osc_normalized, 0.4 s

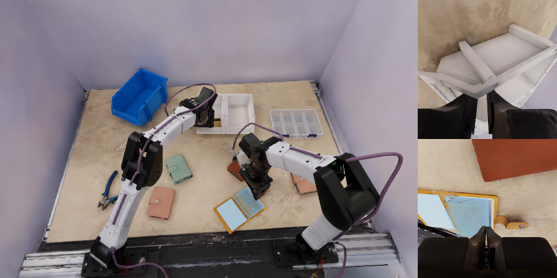R 192 -173 29, -9 12 -99, 50 -85 -15, 0. L 523 -27 47, 52 -5 -85, 85 -9 52, 12. Camera -90 3 864, 54 -2 -84, -5 -100 -1

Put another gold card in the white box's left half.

[0.000, 0.000, 0.000, 0.000, 0.000, 0.000, 1.00, -0.001, -0.003, 0.000, 0.000, 0.000, 0.000, 0.71]
